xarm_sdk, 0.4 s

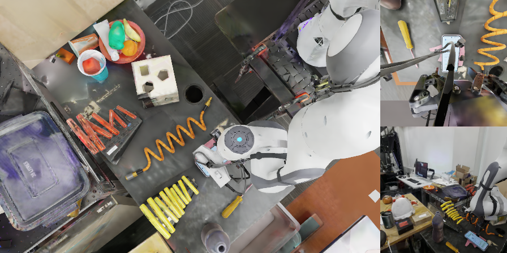R 432 79 103, 0 0 -100, 2 -100 0, 84. Camera 584 72 1186, -10 -12 -99, -78 62 0
arm.set_servo_cartesian([431.6, 78.8, 102.7, -179.8, 0.2, 0.9])
arm.set_gripper_position(850)

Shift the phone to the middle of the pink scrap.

arm.set_servo_cartesian([433.7, 78.3, 101.9, -179.8, 0.0, 1.0])
